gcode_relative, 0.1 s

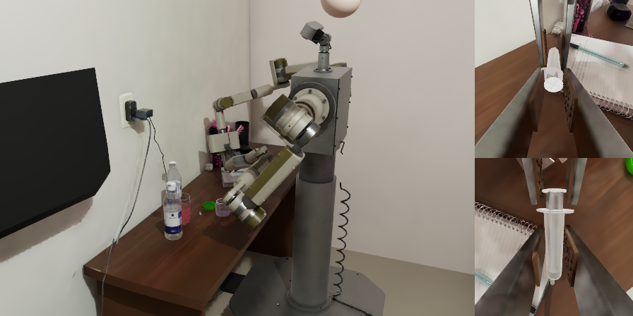R 451 -176 99, -26 22 -94, 64 77 0, 17. L 415 -146 112, 64 -54 -55, -65 -76 0, 18. Camera -335 1655 878, 35 -87 -34, -93 -37 0

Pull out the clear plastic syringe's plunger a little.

T1 G91 G1 X0.5 Y-0.2 Z-0.1 A0.0 B0.0 C0.0 S9.6
T2 G91 G1 X-1.1 Y-1.0 Z0.1 A0.0 B0.0 C-0.2 S12.9
